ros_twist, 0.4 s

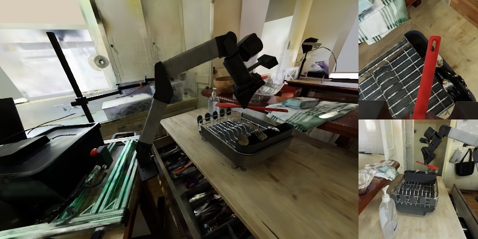R 440 -167 270, 48 -28 -83, -65 -75 -12, 26. Camera 3 -467 452, 37 82 -43, 89 -45 -11

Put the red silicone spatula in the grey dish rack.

twist: {linear: {x: 0.047, y: 0.086, z: -0.071}, angular: {x: 0.04, y: 0.11, z: 0.19}}
gripper: {position: 0.000}
